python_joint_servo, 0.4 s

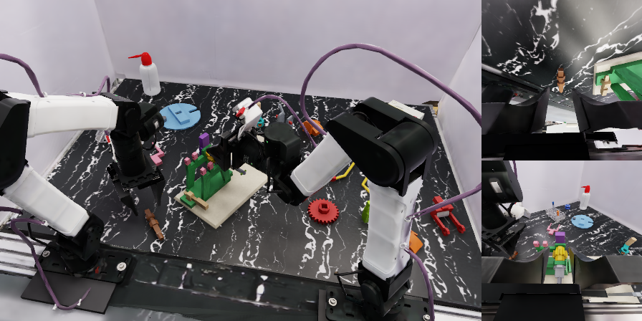R joints 50 102 36 66 -11 1, 285 73 147, 50 87 0, 87 -50 0, 44. L joints -19 74 43 -60 0 -61, 147 220 58, 0 0 -100, 66 -75 0, 50. Camera -351 -97 716, 71 13 -69, 18 -98 0
right.servo_j([0.868, 1.786, 0.628, 1.158, -0.184, 0.013])
right.gripper.move(0.044)
left.servo_j([-0.329, 1.284, 0.746, -1.056, 0.002, -1.068])
left.gripper.move(0.050)

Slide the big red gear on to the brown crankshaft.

right.gripper.move(0.045)
left.servo_j([-0.316, 1.315, 0.704, -0.961, 0.008, -1.056])
